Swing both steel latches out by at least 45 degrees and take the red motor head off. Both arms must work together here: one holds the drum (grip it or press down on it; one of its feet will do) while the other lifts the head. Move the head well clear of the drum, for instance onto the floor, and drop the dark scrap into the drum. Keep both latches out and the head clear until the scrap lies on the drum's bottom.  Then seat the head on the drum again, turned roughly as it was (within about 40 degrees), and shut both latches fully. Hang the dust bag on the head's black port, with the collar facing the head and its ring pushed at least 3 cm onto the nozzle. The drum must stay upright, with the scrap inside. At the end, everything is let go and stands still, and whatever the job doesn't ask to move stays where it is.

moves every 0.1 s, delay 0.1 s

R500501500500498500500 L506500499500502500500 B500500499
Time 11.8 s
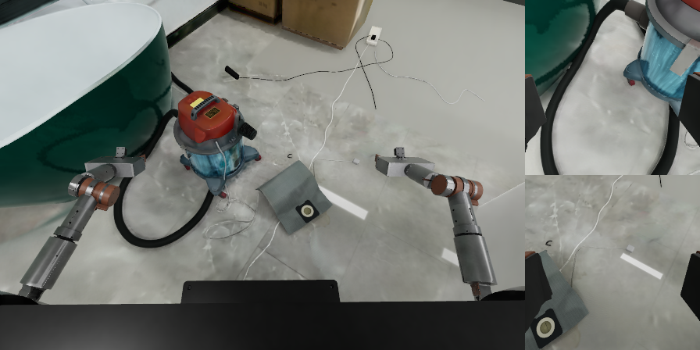C559 R617691383500567574600501499072e621645251 L383690381498567574600502501072e381644249 E500560

R501502501501497501500 L512498499500504500500
R501503501501496501500 L514498499500504500500
R501504500501496501500 L514497499500504500500
R502503500501496500500 L514497498500505500500
R502503500500496500500 L514497499501505500500
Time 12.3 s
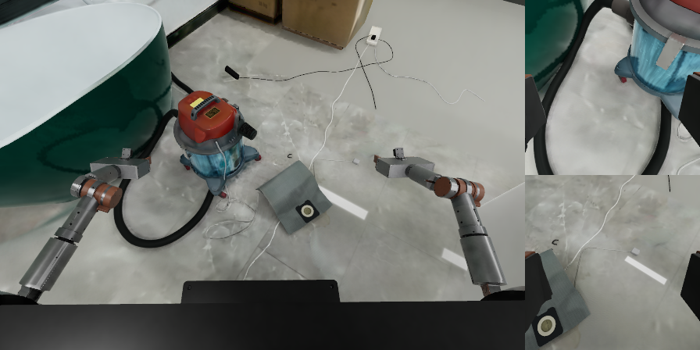C559 R616692383494565575600502506072e627643251 L390690379503568574600502494072e380644248 E500560

R502503500501496501500 L513498499500504500500
R502502501501497501500 L510498499500503500500
R502503500500497500500 L511497500501503501500
R502502501501497500500 L513498499500504501500
R502502501501496501500 L514498499500505500500
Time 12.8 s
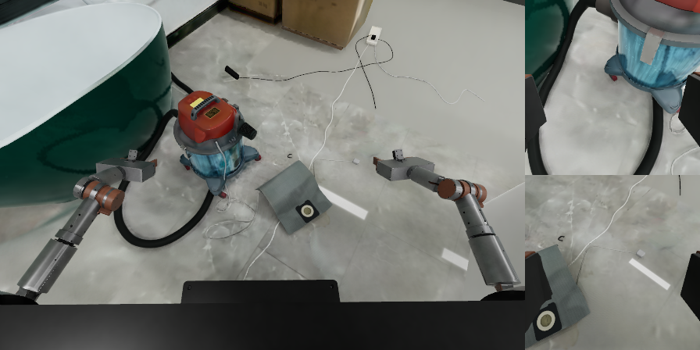C559 R615693383488564576599501514072e635641251 L396691378508568573599503487072e379644248 E500560

R501503500500496501500 L514497499500505500500
R502503501501496500500 L514498499500504500500
R501503501501496501500 L514497499501504500500
R502503500500496501500 L514497499500505500500
R502502501 L510498499500504500500
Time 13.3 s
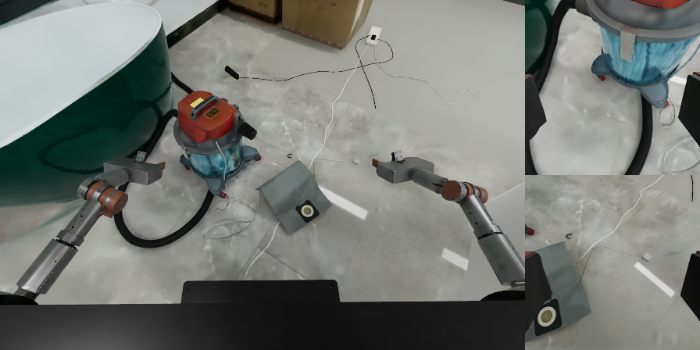C559 R615695383481563575597502523072e643638252 L403691376514569571598503478072e377644248 E500560

R502502501501497500500 L510497500501503500500
R502502501501496501500 L513498499500504500500
R503503501500496501500 L514498499500504500500
R502502502501496500500 L514497499500504500500
R502502501501496500500 L514497499500504500500
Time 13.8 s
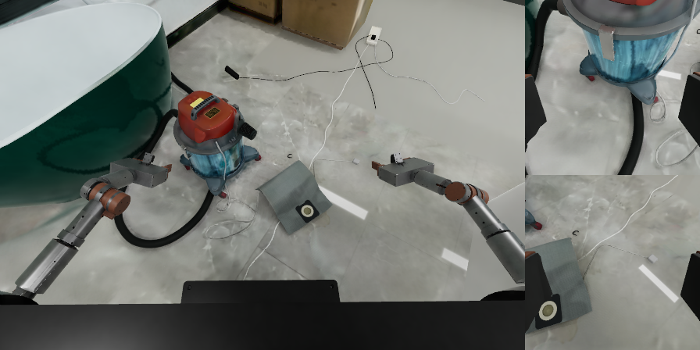C559 R614697383475562574595502531072e650635255 L410691374519570569596503471072e375643249 E500560

R502502501501497501500 L514497499501505500500
R502502502501497501500 L514498499501505500500
R501502501500497501500 L510498500500503500500
R502501502500497501500 L510497500500503500500
R502502502501497500500 L513497500500504500500
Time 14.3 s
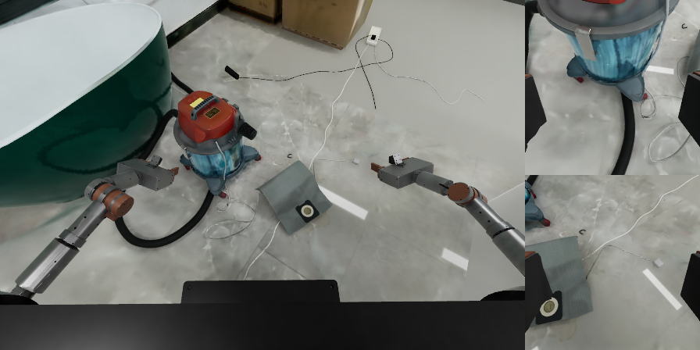C559 R614698382470561573593502537072e656631257 L416691372524570567593503464072e374643249 E500560

R502502502501497500500 L514497499500504500500
R501502501501496501500 L514497499501505500500
R502502502501496501500 L514498499501505500500
R502502502500497501500 L514498500500504500500
R502501502500497501500 L514497500500504500500
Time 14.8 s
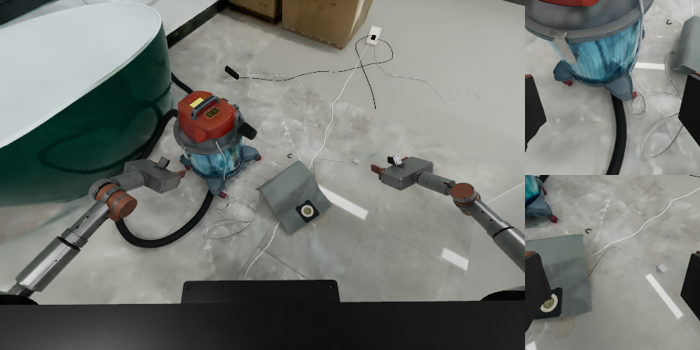C559 R614700382463560571589500546072e657630259 L424691370530571564590502455072e373643251 E500560

R502501502501498501500 L511497500500503500500
R502501502501498501500 L511497500500503500500
R501502502501497501500 L513497500501504500500
R502502502501496501500 L514497499501505500500
R502501502500496501500 L514498499500505501500
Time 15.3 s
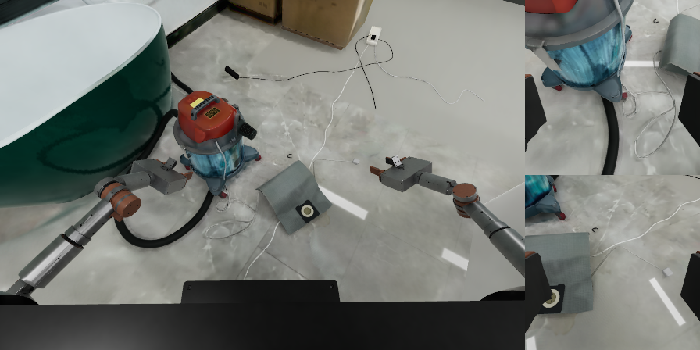C559 R613701382457559568585500553072e655631260 L430691369535571561586502449072e373643253 E500560

R502501502500497501500 L514497500500504501500
R502501503501497501500 L514497500500504500500
R502502502501497501500 L514497499500505500500
R502501502501498501500 L511497500501503500500
R502499502 L511497500501503500500
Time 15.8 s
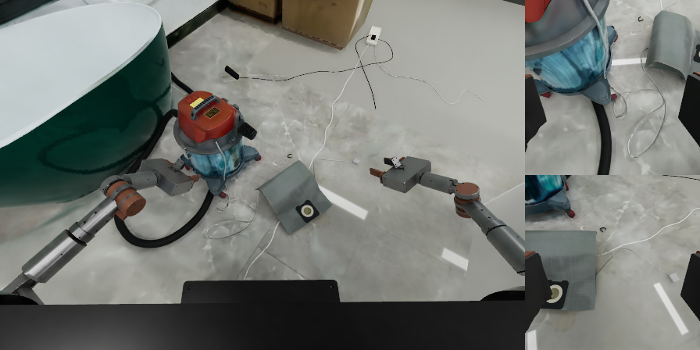C559 R613703382452558565580499560072e652632262 L437691367539572558582502442072e372643256 E500560

R502499503 L512498499500504500500
R502499502 L514497499500505500500
R502499502 L514497500500505500500
R503499502 L514497500500504500500
R502499501 L514497500500504500500
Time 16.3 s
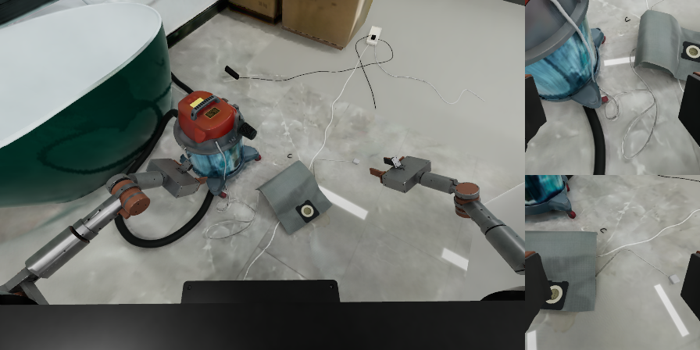C559 R613703382451558565580500560072e652633263 L444691365544572554576502435072e372642260 E500560

L515497499501504500500
L511497500501503500500
L510498500500503500500
L513497500500504500500
L514497500500505500500
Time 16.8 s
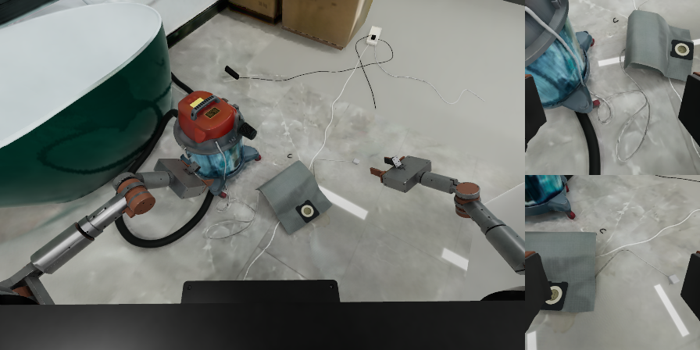C559 R613703383451558566580500560072e652633263 L451691363547573550572502430072e373642263 E500560

L514497500501505500500
L514497500501504500500
L515498499500504500500
L515498499500505500500
L511497501500503500500
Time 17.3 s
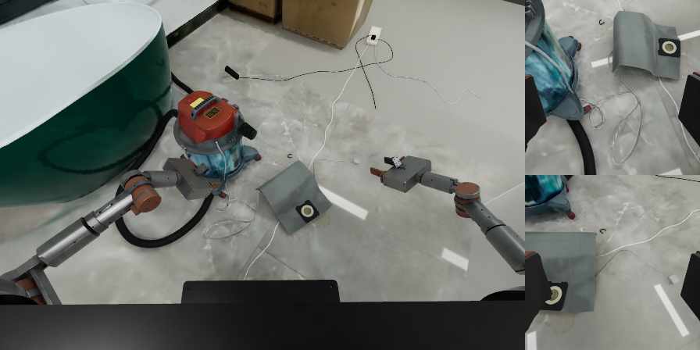C559 R613703383451558566580500560072e652633263 L458691362551573545565501424072e374641267 E500560

L511496501500503500500
L513497500500504500500
L514497499501505500500
L514497499501504500500
L514498500500504500500
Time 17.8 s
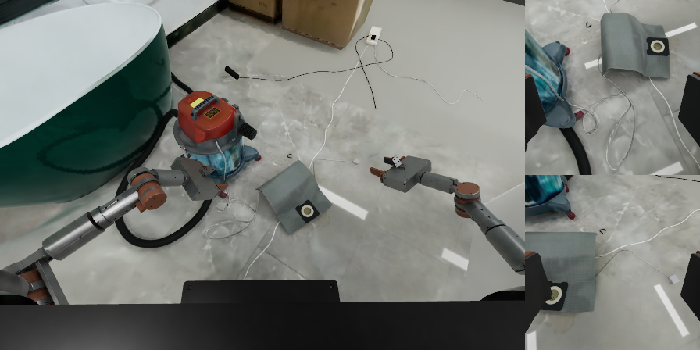C559 R613703383451558566580500560072e652633263 L464691360554574540559501419072e375641271 E500560

L515497500500505499500
L514497500500504500500
L511497500500503500500
L510497501501503500500
L510498501501503500500
